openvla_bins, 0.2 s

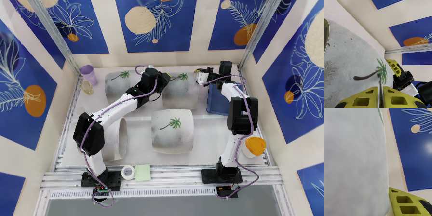R 193 -198 1035, -74 -33 59, 10 -92 -39, 12. L 30 -156 921, 55 -45 70, 44 -56 -70, 3. Camera 988, -2 -50 -86

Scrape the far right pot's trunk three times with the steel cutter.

128 128 128 128 128 128 23 118 127 126 130 128 124 0
